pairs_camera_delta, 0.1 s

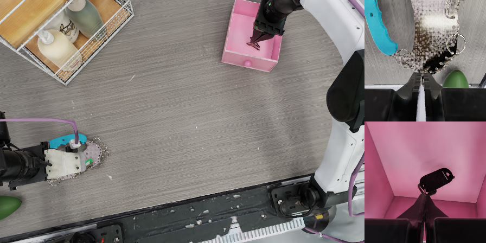R 207 -239 739, -14 3 99, 94 31 12, 2. L -348 111 618, 5 16 99, 20 97 -17, 2. Camera 745, 1 -17 -99

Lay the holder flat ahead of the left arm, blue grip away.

R: position x=+0 y=+15 z=+13 rotation rx=-1.2 ry=+1.0 rz=+0.4 grip=-2 | L: position x=-16 y=+12 z=+35 rotation rx=-0.8 ry=-3.0 rz=+0.7 grip=-2
